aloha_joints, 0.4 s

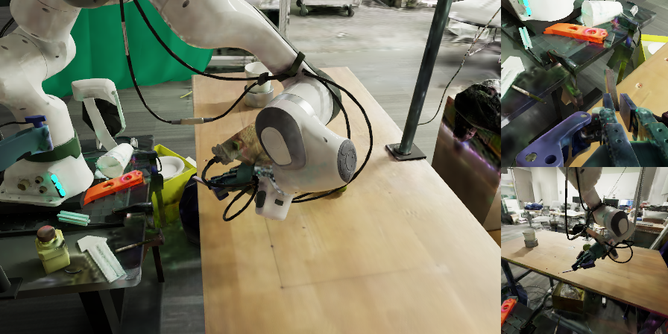R joints -22 39 -8 -95 13 76 5, 389 -164 56, -64 56 -52, 66 75 -1, 10. Camera 403 -874 612, 7 81 -59, 100 -9 0
[-0.392, 0.676, -0.148, -1.662, 0.230, 1.327, 0.090, 0.12]

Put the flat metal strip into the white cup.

[-0.291, 0.485, -0.113, -1.844, 0.253, 1.476, 0.130, 0.00]
